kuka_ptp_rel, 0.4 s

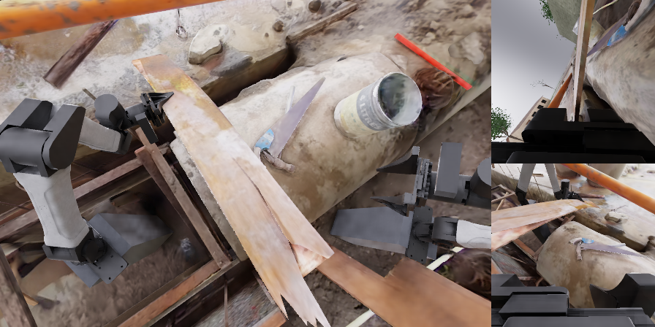R joints 0 73 72 -42 0 -1, 137 -213 409, 30 68 -67, 92 -39 1, 73. L joints 36 134 52 78 55 66, 475 329 217, 44 -90 -4, -42 -17 -89, 4. Camera 73 182 884, 24 -14 -96, -4 -99 13

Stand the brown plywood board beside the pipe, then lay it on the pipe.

L: PTP_REL {A1 1.12, A2 11.87, A3 7.59, A4 1.07, A5 2.15, A6 9.36}
L: GRIP(0.0)
